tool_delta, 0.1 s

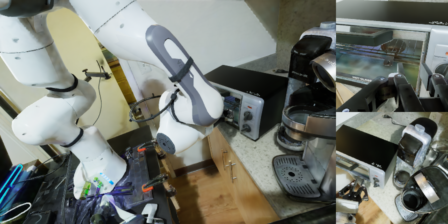R 128 408 549, 65 31 69, 71 5 -70, 29. Camera 588, -16 54 83, 96 28 0

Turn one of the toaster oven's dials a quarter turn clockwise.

R470547486485519515508
